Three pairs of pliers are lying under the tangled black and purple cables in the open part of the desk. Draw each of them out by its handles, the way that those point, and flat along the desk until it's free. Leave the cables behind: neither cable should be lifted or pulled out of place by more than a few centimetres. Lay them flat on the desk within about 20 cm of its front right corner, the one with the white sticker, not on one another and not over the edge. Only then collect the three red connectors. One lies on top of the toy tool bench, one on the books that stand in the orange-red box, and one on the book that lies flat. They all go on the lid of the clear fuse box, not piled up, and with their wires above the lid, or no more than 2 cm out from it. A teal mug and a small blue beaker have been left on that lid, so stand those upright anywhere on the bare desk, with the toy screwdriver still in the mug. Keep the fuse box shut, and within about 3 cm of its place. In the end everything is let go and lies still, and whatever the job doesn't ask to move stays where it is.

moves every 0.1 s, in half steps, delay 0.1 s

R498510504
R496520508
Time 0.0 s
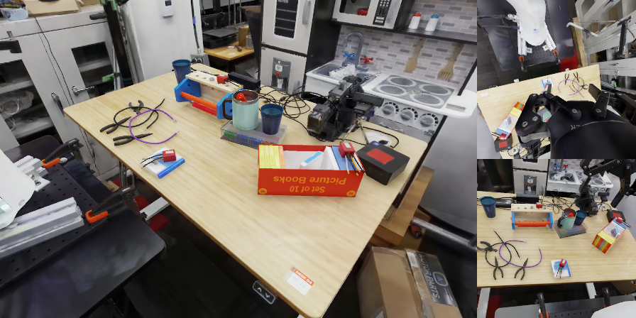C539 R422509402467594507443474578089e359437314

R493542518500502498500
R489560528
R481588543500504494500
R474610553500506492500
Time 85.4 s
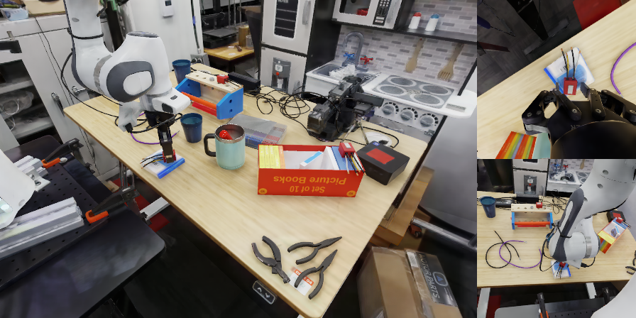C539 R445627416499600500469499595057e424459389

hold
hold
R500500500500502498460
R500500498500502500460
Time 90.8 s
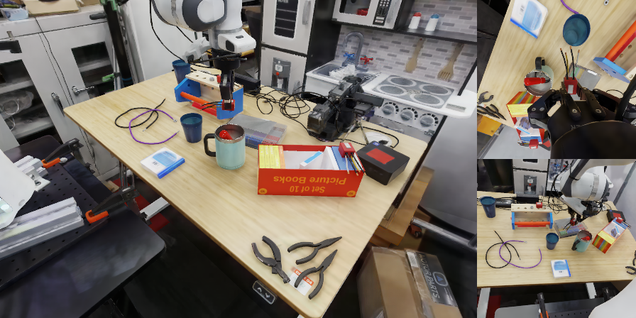C539 R494598441500600501512499599030e425456384

R586606561498526502490
R560596552500520500490
R543582543500516500490
R527566533500512500490
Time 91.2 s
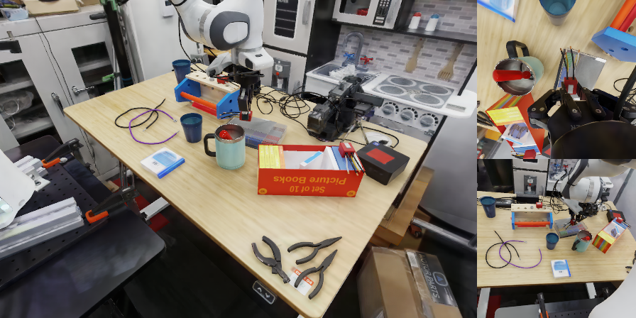C539 R506611447500600500523500597030e434471391

R517554528500508500490
R511542522500508500490
R507536518500506500490
R502530516500506500490
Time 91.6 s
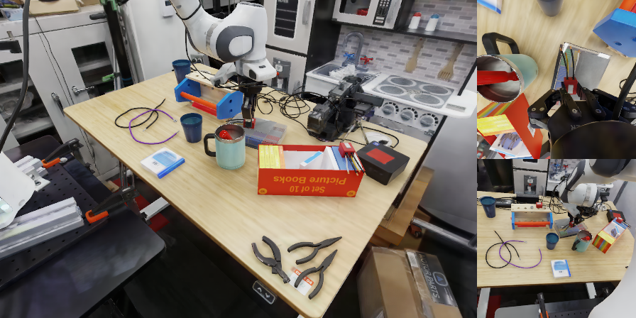C539 R508618449500600500524500597030e436478393

R502526516
R500520516
R500514514502506500490
R500510514502506500490
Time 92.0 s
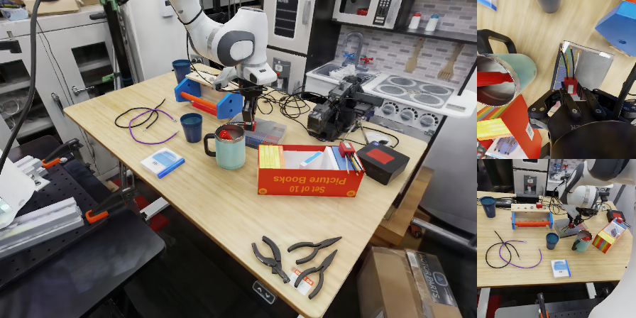C539 R509621449500600499525501597030e437481394

R500508514
R498508514
R498508514
R498508512
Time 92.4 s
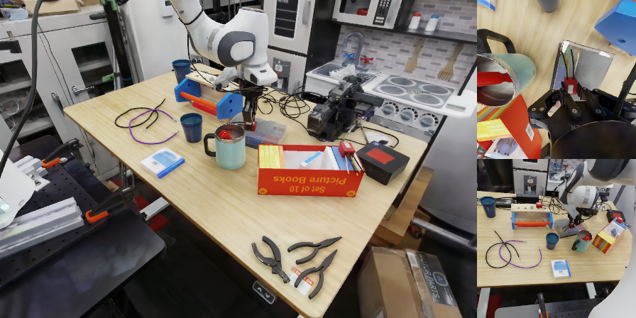C539 R509621449499600500526500597030e437481394

R498508512
R498506508
R498504504
R498504500
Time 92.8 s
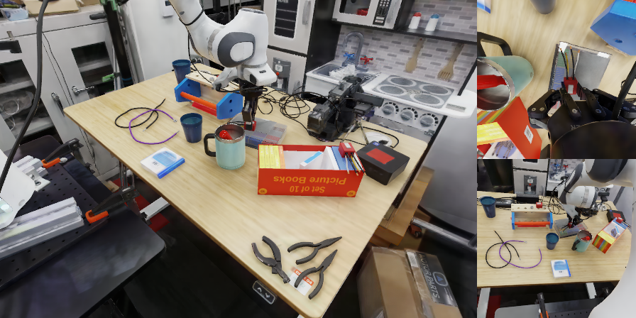C539 R509622451499600501527499596030e437482395

R498504498
R498504496
R498504496
R498504496
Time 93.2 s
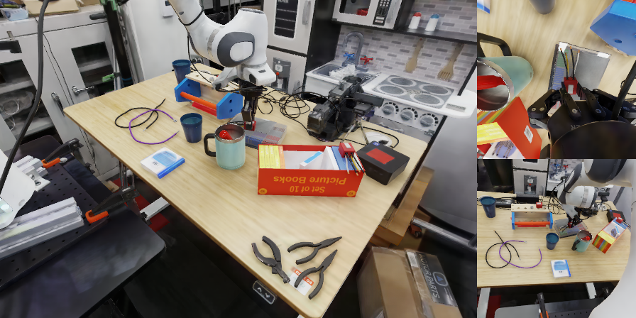C539 R509622451500600500527500596030e437482395

R498504496
R500504496
R500504496
R500504496
R500504496498500500516
R500504496498500500516
R500504496498500500516
R500498500500500500509
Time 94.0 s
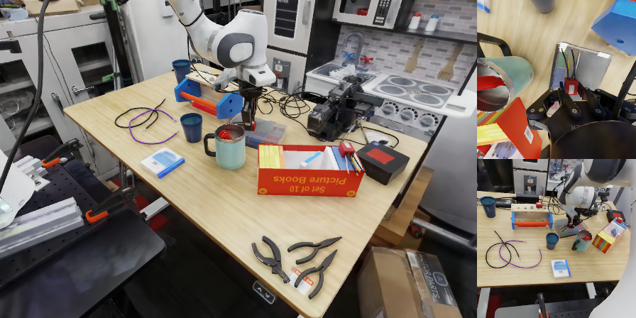C539 R508623450499600500527500596042e437483395

R504488506
R506484508
R504486506
R502488504
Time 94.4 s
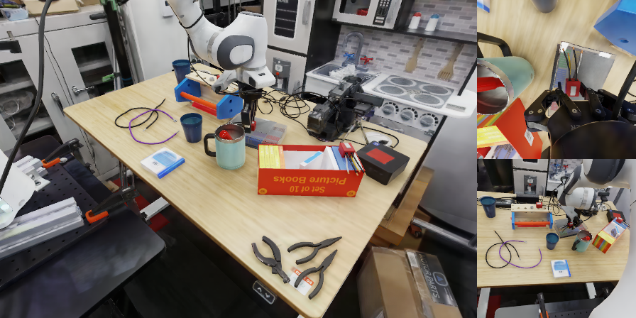C539 R508624450499600500527501596046e437483395

R500490502
R498492500
R496492498
R496482498
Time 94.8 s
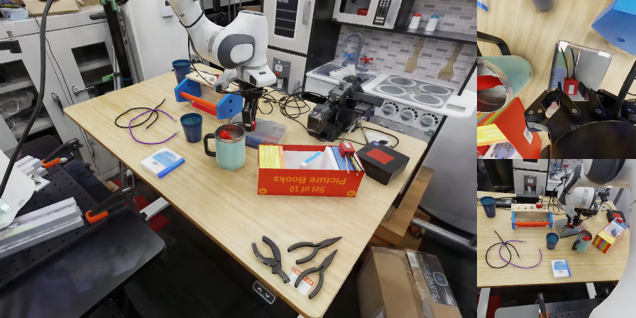C539 R509623451500600500527500596046e437483395

R496472496
R502454488498496500500
R507438478498494502500
R529428453496476502500
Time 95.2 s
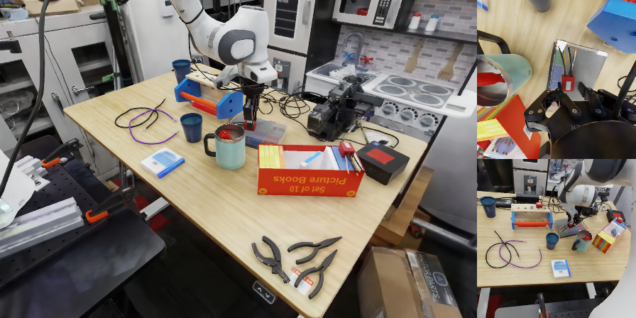C539 R511619452501600501527499596046e437481394

R548422431496458504500
R567428410496438504500
R581436398496424504500
R581450400498416504500
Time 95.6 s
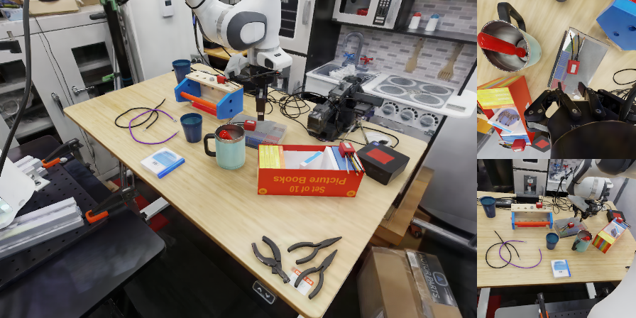C539 R519608444502600500509500600046e438476389

R579460410498412504500
R576470420498410504506
R576476428498408504506
R576482432498408502507
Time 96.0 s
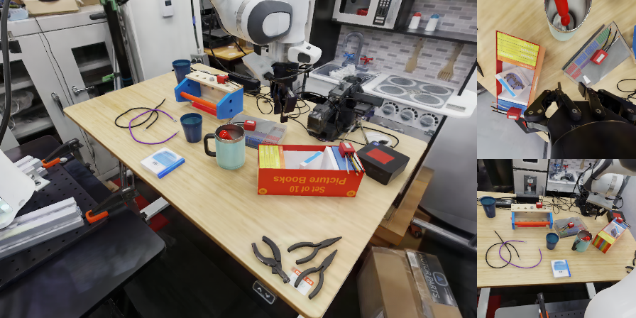C539 R532602429501600499468501595050e443473380

R580486434498408502500
R586492431498410502500
R590496431498410502500
R598498427500410502500
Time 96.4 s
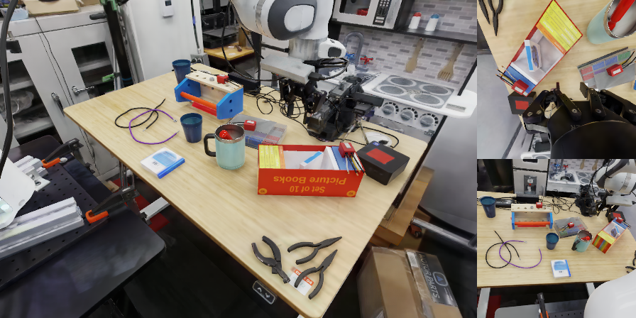C539 R543597418501600499430502572054e448475372

R602498425500408502500
R606498423500414500500
R606498423500420500500
R598500433500434500500
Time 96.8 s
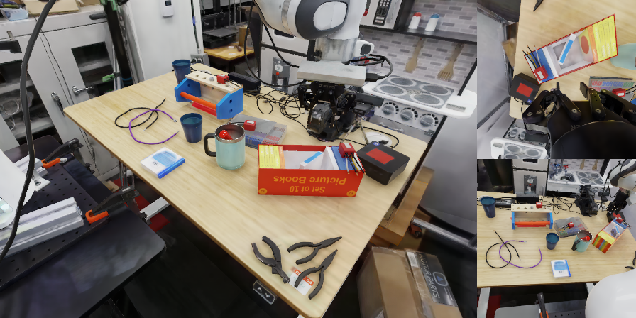C539 R556594406501600499407502536054e453480365

R588502441502446500500
R573506458502460500500
R559510466502470500500
R541514481500480500500
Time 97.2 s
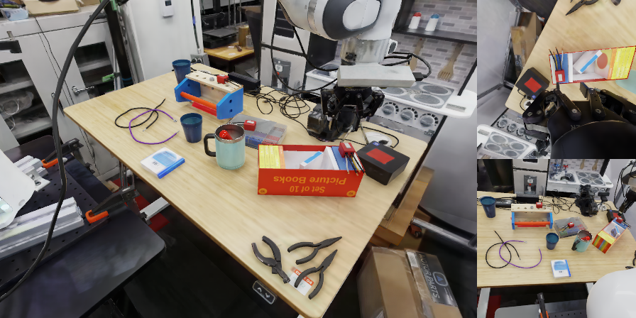C539 R566592397502600499401502512054e457487361

R530514489500488500500
R520514495500492500500
R514512496500494500500
R512512494
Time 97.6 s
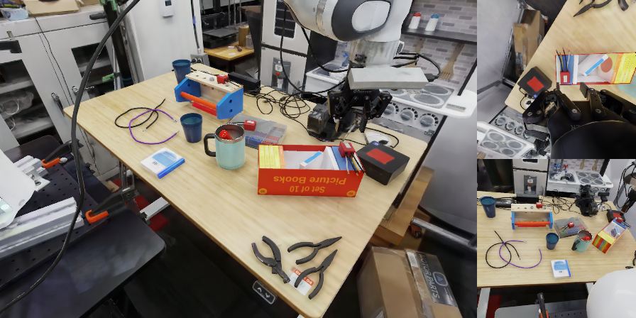C539 R569592397502600500400502507054e458492360

R510510492
R510510492
R508508494
R504504496
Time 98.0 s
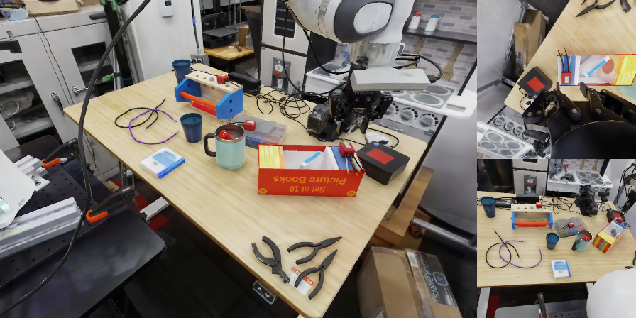C539 R570593396502600499400502505054e459494360

hold
hold
R498496502
R496498502
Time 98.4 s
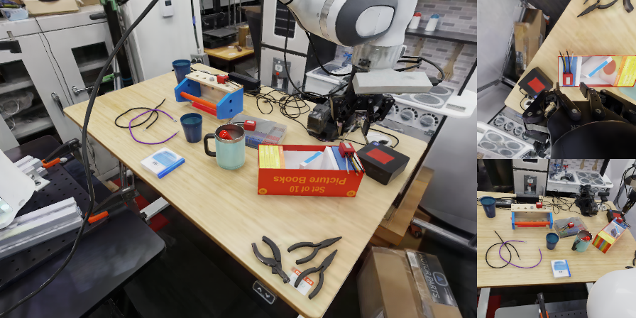C539 R571594395502600500400502505054e459495360

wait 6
R496508498
R496518498500498500500
R496534498500496500500
R500548498500494500500
R504554500
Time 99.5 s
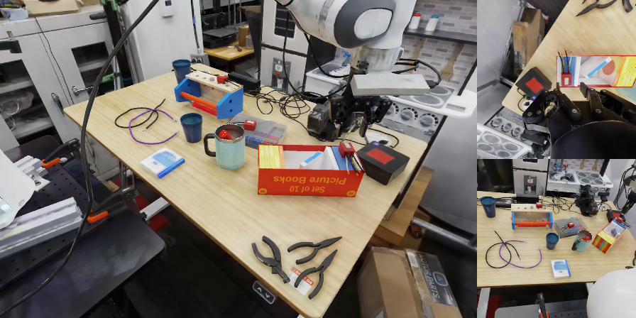C539 R569596396500600500400500504054e459495360

R508556500
R516550502502498494500
R520542501502498494500
R522532501502498492500
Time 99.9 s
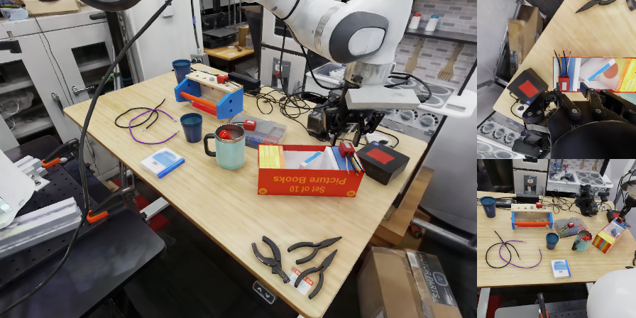C539 R567603395498600499400498502054e460498360

R524526501502500492500
R520526501500500494500
R520522501500500494500
R522516501500500494500
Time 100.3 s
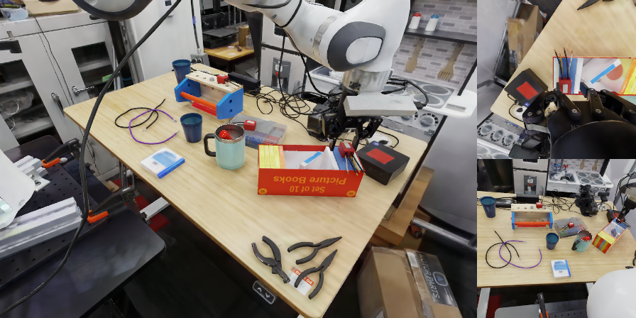C539 R568606395499600500400499502054e460501360

R522512501500500494500
R520508501500500494500
R520506501500500494500
R518506501500500494500
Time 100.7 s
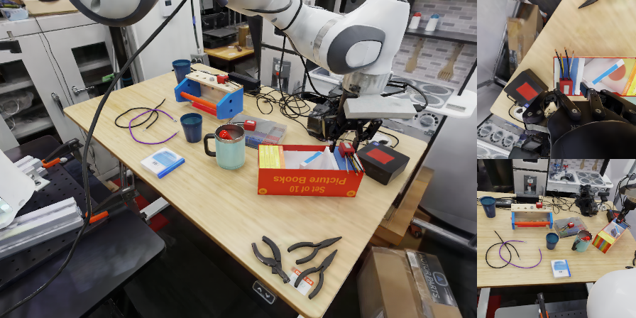C539 R568607395499600500400499502054e460502360

R518506501500500494500
R516506502500500494460
R512506502500500496460
R508504502500500498460
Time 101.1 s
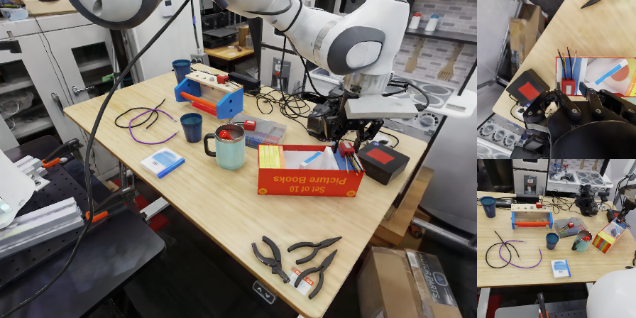C539 R570608395501600499400501502047e460503361

R504500502502500498460
R502498500502500500469
R498498500502500500470
R496498500500500502470
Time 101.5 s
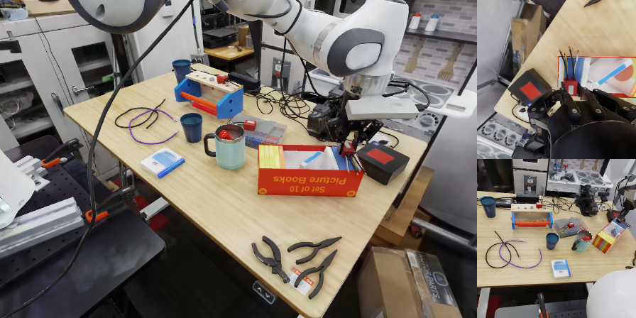C539 R571608396502600499400502502031e460504361

R496498500500500502470
R496498498
R496498498
R496500498
R496498500
R496490500
R496480500
R496462500
R494446500
R492440498
R490440498
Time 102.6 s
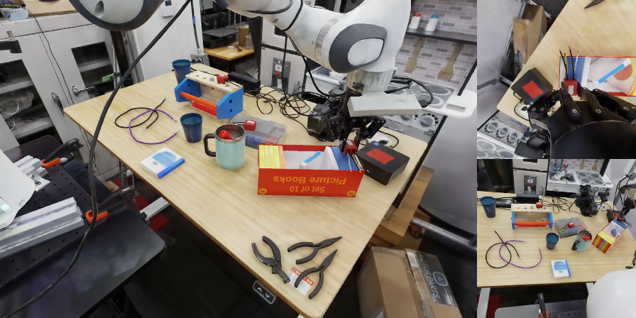C539 R572605396503600499400503502031e460503361

R486456498
R482474499
R480486499
R480492499
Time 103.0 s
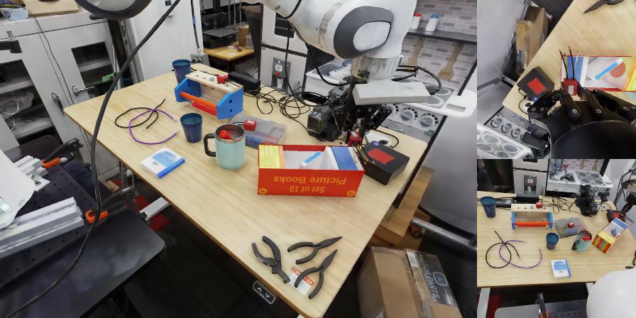C539 R573599396503600499400503502031e460501361

R480492499
R482490499
R484490496
R488492496
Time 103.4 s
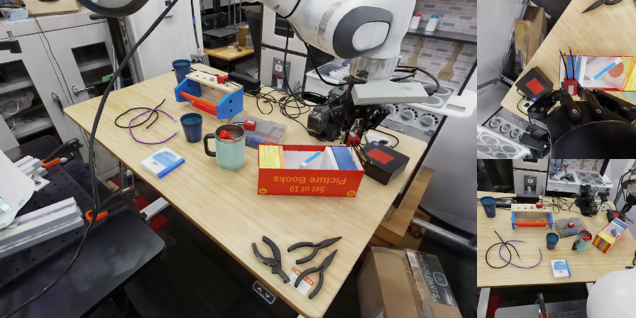C539 R572599396502600499400502502031e460500361

R492494496
R496498498
hold
hold
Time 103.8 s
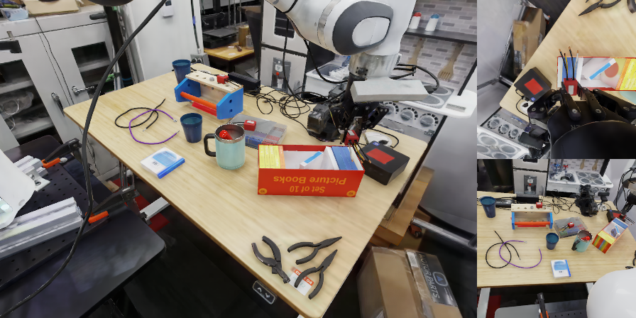C539 R570598395501600499400501502031e459497360

R502504504
R504502504
R504502504
R504502504
R504502504
R504502502
R504502502
R504502502
R498500512
R493500520502502498490
R477498543500506498490
R464496559500510498490
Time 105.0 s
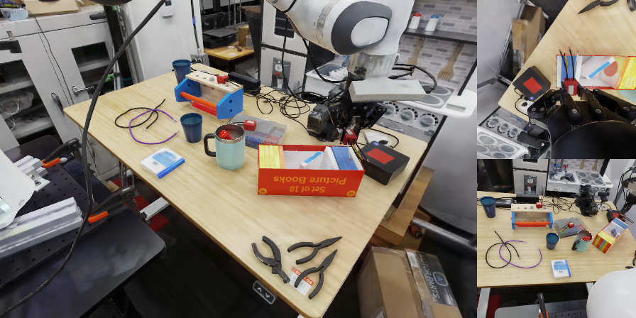C539 R569598397501600500400501502031e459497361

R443492590498516498490
R425486610498522500490
R408486629498530500490
R398488637498536500490
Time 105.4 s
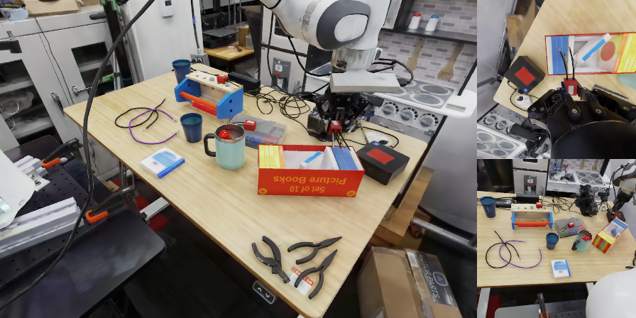C539 R562599411500600501400500508031e457493366

R394504635496540500490
R392518629494542500490
R401542613494540498490
R411562601496538498490
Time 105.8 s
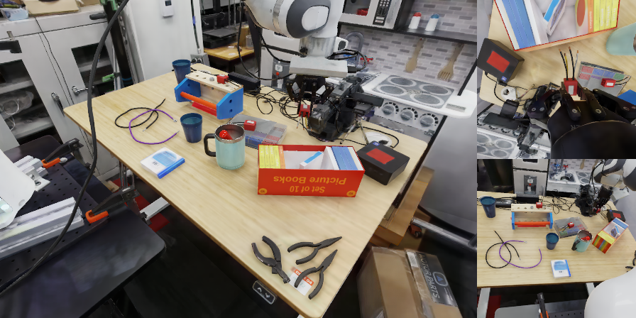C539 R546600435498600501403498525031e452489376

R430572576496532496490
R450576558498526496490
R471574537498520496490
R485570524498514496490
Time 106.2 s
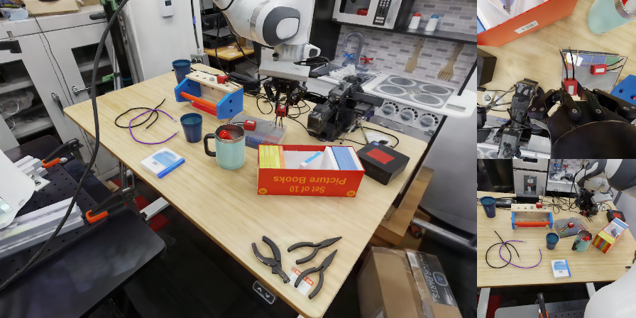C539 R534609449498600500408498538031e449491383

R498560514498510496490
R508552510500508494490
R514542508500506494490
R516536508500504494490
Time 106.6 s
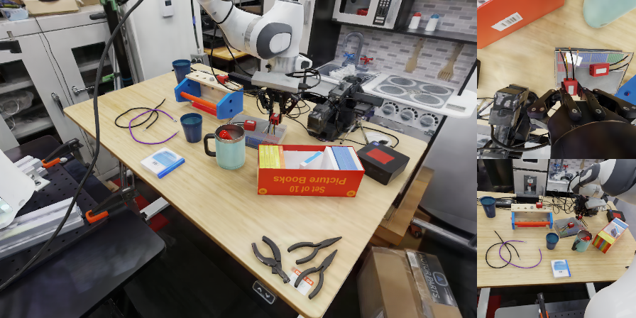C539 R530617451497600500409497542031e449495386

R516530506498504494490
R516526508498504494490
R516518508498504494490
R514514508500504494490
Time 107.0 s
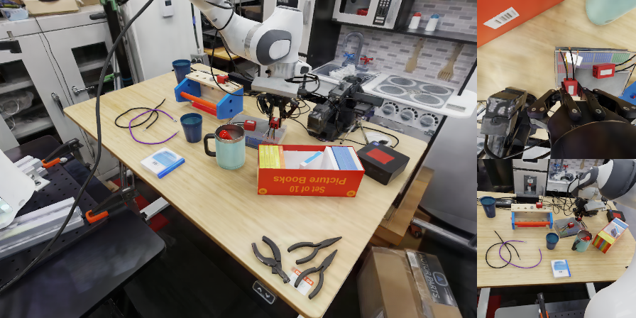C539 R531621451497600500409497542031e449498386

R514510506500504494490
R514508506500502494490
R512508504498502494490
R512508504
